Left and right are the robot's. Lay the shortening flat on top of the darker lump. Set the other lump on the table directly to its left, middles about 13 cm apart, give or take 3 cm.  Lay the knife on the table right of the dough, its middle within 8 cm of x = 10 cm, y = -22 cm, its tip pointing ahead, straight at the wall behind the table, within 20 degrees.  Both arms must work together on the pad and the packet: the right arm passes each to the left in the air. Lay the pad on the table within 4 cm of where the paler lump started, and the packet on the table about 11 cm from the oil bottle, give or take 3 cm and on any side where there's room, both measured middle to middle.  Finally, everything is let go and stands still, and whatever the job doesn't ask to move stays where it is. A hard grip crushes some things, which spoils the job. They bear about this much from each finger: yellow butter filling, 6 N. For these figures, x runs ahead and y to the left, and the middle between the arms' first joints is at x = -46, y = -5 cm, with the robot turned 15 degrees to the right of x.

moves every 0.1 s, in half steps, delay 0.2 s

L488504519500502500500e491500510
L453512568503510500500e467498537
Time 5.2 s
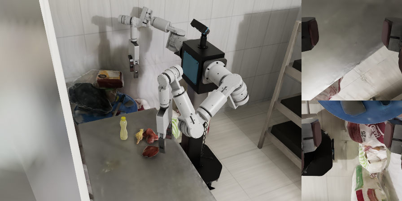C535 R458778741496600499467500594101e477693817 L518780530506600505537493592102e551738516

R503502500 L419522626503518500500e442496571
L399530673501524501500e426492603
L398532698499530504500e425488623
L408528705493530507500e432482630
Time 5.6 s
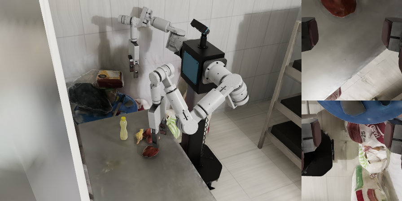C535 R458778741496600499467500594101e477693817 L504785554508599507548490587102e543737528

L423522688491528510500e446476626
L442512652493524510500e463478604
L467504594495514509500e479484565
L486498536497504506500e493492526
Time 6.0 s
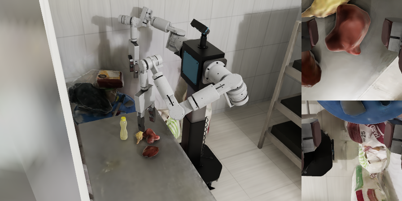C535 R458778741496600499467500594101e477693817 L487791594503600502565497576102e532735550

L493496507
L493494502
L495494503
L495496503
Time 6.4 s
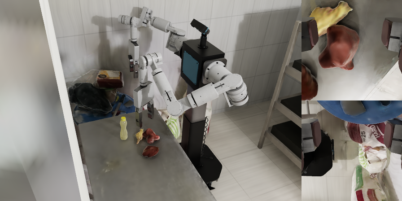C535 R458778741496600499467500594101e477693817 L486791598502600500567499574102e530734556

L496496502
L497496500
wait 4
L506524478500502500500e509522481
L526574435500506500500e535570437
L549608407500510500500e559602410
L551592422500508497500e557584427
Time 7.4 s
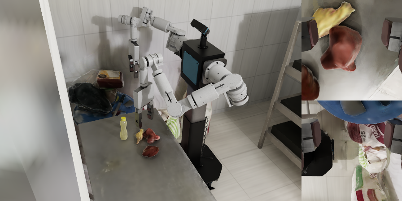C535 R458778741496600499467500594101e477693817 L487797593500600501568500573102e533738551

L528542466e527536467
L505508494
hold
hold
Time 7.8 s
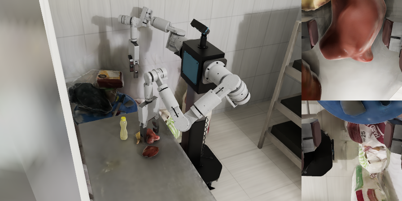C535 R458778741496600499467500594101e477693817 L494809582502600500570499571102e540750541

hold
L500502503501500501487
L500504503500500503487
L499504504499500501492
L498504509500500500488
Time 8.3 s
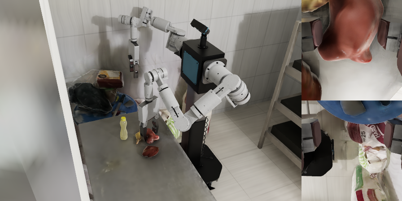C535 R458778741496600499467500594101e477693817 L494809583500600500571499570090e540750541

L496504510500500500493
L496506510500500500488
L498506509500500500490
L499506504500498500487
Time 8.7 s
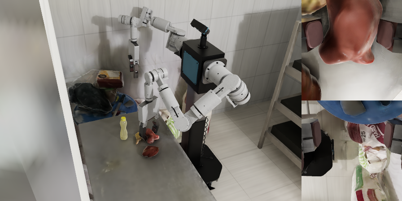C535 R458778741496600499467500594101e477693817 L493810584500600500571500570061e540750541

L500504503500498500480
L500502500500500500483
L500502500500500500483
L500502500500500500483
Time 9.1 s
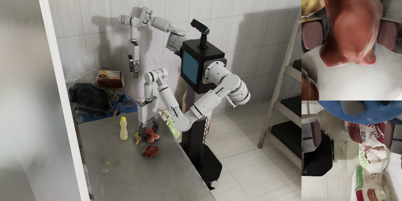C535 R458778741496600499467500594101e477693817 L493811585500600500571500571058e540750542

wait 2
L500496500
L500492500
L500482500
L500474500
L499462501
L499452501
L497438500
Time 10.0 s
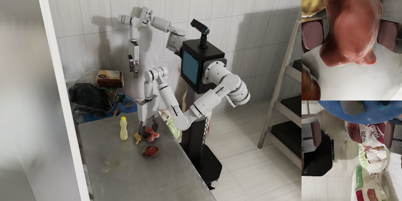C535 R458778741496600499467500594101e477693817 L493806585500600500571500571058e538747543

L497428500
L497424500
L497422500
L497454500
